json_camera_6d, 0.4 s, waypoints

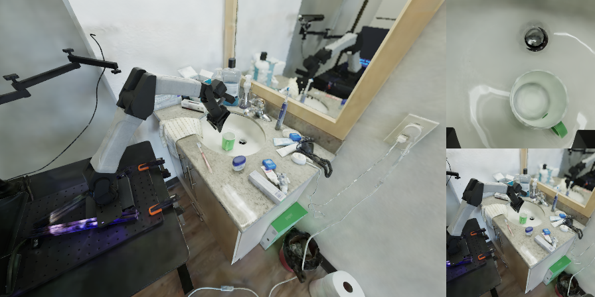R -29 -98 825, 36 44 82, 66 50 -56, 31. Camera 518, 1 -72 -70
{"arm": {"position": [-0.029, -0.098, 0.825], "rotation": [0.655, -0.747, 0.114, 0.664, 0.496, -0.560], "gripper": 0.031}}

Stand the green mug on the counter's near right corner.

{"arm": {"position": [-0.017, -0.110, 0.844], "rotation": [0.632, -0.773, 0.053, 0.668, 0.509, -0.543], "gripper": 0.031}}
